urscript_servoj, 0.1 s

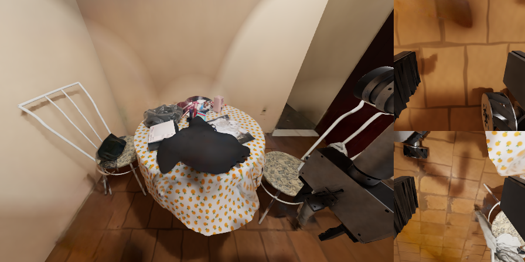R joints 62 36 5 -116 109 103 -9, 507 -281 147, 0 0 -100, 99 16 0, 72. L joints 69 101 -101 -81 12 44 -17, 404 447 -398, 23 1 -97, -2 -100 -1, 72. Base. Camera 364 0 510, 80 1 -60, 2 -100 0
servoj([1.0860, 0.6348, 0.0798, -2.0176, 1.9038, 1.8039, -0.1582]) # right
rq_move(0) # right
servoj([1.2119, 1.7590, -1.7672, -1.4142, 0.2178, 0.7740, -0.2965]) # left
rq_move(0) # left
set_base([0.000, 0.000, 0.0000])

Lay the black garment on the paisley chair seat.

set_base([0.009, -0.005, 0.0125])
